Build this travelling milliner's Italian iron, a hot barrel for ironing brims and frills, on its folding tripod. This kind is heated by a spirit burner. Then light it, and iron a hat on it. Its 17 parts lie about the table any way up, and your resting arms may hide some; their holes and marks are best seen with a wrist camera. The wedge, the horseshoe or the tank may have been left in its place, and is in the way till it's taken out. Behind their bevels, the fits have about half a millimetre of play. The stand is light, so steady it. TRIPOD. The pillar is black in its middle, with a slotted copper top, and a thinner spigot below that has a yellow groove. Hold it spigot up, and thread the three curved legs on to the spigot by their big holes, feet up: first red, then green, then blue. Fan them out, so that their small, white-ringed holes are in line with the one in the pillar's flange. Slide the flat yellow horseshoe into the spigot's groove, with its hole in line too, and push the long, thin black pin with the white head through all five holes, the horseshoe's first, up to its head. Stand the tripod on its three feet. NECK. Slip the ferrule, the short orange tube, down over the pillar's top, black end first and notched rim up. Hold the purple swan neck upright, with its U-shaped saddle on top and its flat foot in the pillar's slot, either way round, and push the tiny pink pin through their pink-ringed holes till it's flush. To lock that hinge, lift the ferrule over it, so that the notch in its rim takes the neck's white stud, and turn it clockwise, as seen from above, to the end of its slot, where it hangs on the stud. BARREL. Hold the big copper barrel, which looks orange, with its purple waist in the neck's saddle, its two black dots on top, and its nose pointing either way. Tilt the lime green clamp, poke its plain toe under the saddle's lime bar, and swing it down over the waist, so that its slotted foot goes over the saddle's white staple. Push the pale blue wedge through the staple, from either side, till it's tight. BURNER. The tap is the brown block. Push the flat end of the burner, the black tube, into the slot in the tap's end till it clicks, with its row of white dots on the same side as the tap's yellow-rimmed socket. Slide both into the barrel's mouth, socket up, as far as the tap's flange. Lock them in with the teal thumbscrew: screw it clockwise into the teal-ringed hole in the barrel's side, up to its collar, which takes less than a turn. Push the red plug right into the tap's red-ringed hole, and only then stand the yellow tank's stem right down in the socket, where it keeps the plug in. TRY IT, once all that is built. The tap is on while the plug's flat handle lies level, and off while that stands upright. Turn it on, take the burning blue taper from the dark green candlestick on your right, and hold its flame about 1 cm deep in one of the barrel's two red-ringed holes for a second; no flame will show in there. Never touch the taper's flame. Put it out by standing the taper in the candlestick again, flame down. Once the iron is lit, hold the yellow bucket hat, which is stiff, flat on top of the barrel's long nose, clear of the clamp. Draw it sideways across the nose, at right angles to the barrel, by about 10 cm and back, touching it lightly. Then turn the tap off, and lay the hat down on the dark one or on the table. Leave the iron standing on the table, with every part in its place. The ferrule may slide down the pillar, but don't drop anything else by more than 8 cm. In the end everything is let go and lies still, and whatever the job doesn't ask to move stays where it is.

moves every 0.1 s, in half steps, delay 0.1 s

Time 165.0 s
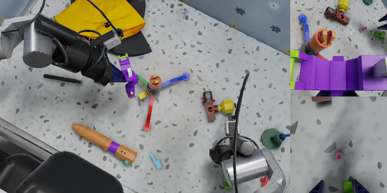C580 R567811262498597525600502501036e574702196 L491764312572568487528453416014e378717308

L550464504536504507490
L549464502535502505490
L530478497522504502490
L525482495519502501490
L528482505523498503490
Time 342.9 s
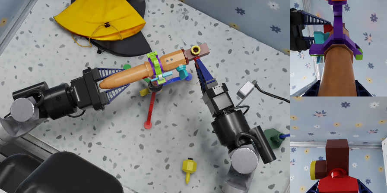C580 R539753321466501594504600500041e544759195 L491754310595494532468499595040e371761248

hold
hold
R500500500
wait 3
R500500500500500500516
R500500500500500500516
R500500500500500500513
L497500506
L498500505
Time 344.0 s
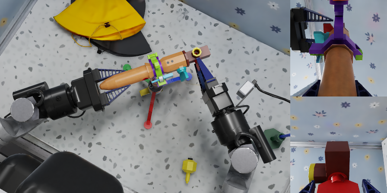C580 R539753321466501594504600500056e544759195 L491754309595494531469499595040e371761248

L497500504
hold
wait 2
R509504472499498498500
R516506443495498496500
R525510431494498494500
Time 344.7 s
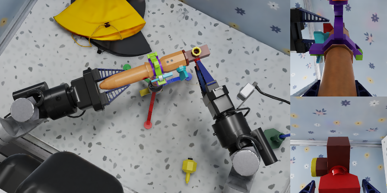C580 R540753316466503594505600498056e545758191 L491754310595494531469499595040e371761248

R514504455
R506522462490492487517
R499540453482484476517
R501548449477484472509
R499546453475482473500
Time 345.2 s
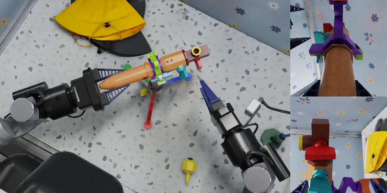C580 R542759304459517590518598490072e549754183 L491754310595494531469499595040e371761248

R494546453476482474500
R497544454478482473500
R496546452476482474500
R497546454476482474500
R495546455478482473500
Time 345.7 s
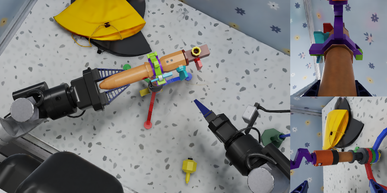C580 R541773291453549574546585473072e558743179 L491754310595494531469499595040e371761248

R495544455477482472500
R495544455477482472500
R497544454478480473500
R496546452476480474500
R497544454476482474500
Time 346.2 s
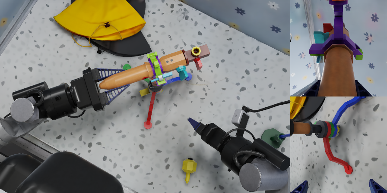C580 R541784279458572555568566467072e563736180 L491754310595494531469499595040e371761248

R494544453476482474500
R496544452478482473500
R496544452478480473500
R497544454476480474500
R497542454476482474500
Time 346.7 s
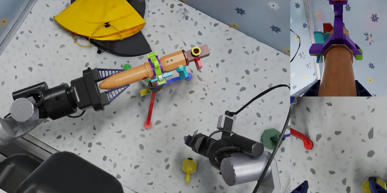C580 R541796267471590532586539468072e566732184 L491754310595494531469499595040e371761248

R495542455476482474500
R494540457480482477500
R494534464482486480500
R495528471485488486500
R497514486493492492500
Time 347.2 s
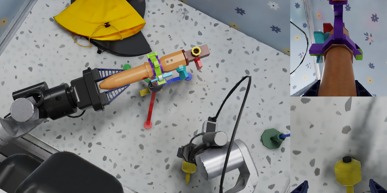C580 R540807256489599510596513477072e566734191 L491754310595494531469499595040e371761248

R499510487493494492500
R500512484492494491500
R497514486493494492500
R498512488494496494500e504490511
R499508489495496496500e507486512
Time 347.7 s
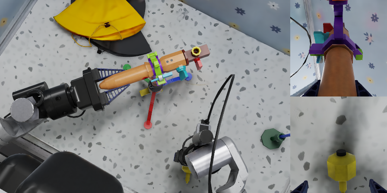C580 R540810252495600504598506480072e565735194 L491754310595494531469499595040e371761248

R503508489494496494500
R501508490494496494500
R500508491494496494500
R500506496
Re506488503
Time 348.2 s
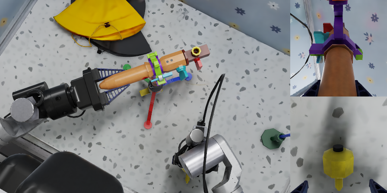C580 R540812250500600500599500484072e566734196 L491754310595494531469499595040e371761248

Re507486501
R504498500
hold
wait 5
R501526497
R500548496
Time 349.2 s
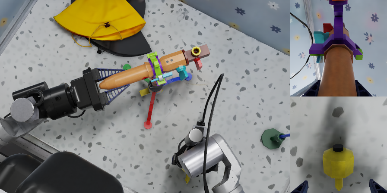C580 R541813250500600500599500484072e566733197 L491754310595494531469499595040e371761248

R495550491500502500500
R496528493
R495524496
R498526501
R496526497
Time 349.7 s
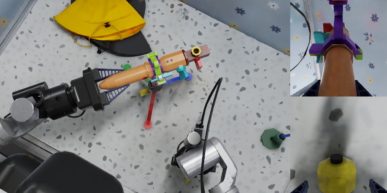C580 R541822249501600500598499483072e564736196 L491754310595494531469499595040e371761248

R499520498
R497516499
R497514499
R497516499
R497516499
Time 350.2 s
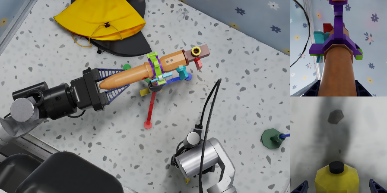C580 R541826249501600500598499483072e563738196 L491754310595494531469499595040e371761248

R497514499
R497508499500500500460
R497502499500500500460
R497502499500500500460
R496502497500500500460
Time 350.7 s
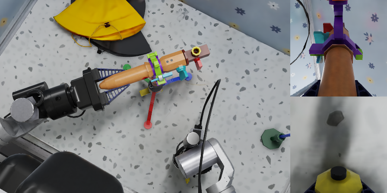C580 R541828249501600500598499483045e563739196 L491754310595494531469499595040e371761248

R496502497499500503460
R497502499499500503460
R499500498
hold
hold
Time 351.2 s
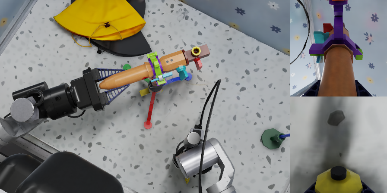C580 R540828249500600500598500483045e563738196 L491754310595494531469499595040e371761248

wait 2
R500452500
R499404503502500499490
R504384532515498498490
R502388545524498498490
R503390551529498498490
R499390556530498499490
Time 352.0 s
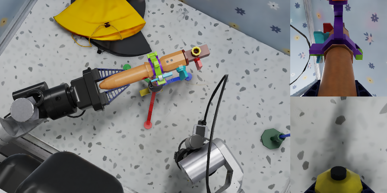C580 R540802255500599512599502483045e568728194 L491754310595494531469499595040e371761248

R498392558532498500490
R499392560534498499490
R502394561534498499490
R501394564536498498490
R501396566537498497490
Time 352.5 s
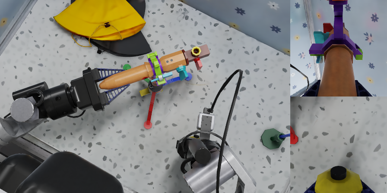C580 R539778268499593537599507485045e572718190 L491754310595494531469499595040e371761248

R499396567540498498490
R499400567540498498490e505470488
R499406567540498498490
R500412569539496496490
R499418567537496497490
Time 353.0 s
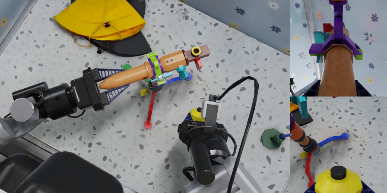C580 R539753286499574567599510491045e573712188 L491754310595494531469499595040e371761248

R496424566537496497490
R496430566539496496490
R495438565539496496490
R495444565538494495490
R497454564536494495490
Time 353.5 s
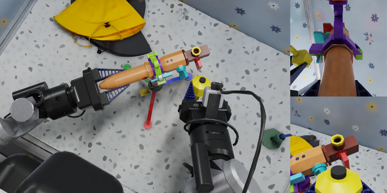C580 R538734304498545589600508498045e572718189 L491754310595494531469499595040e371761248

R499464563535496496490
R498480538521498497490
R498490533519498496490
R500486544524498493490
R498494540520498498490
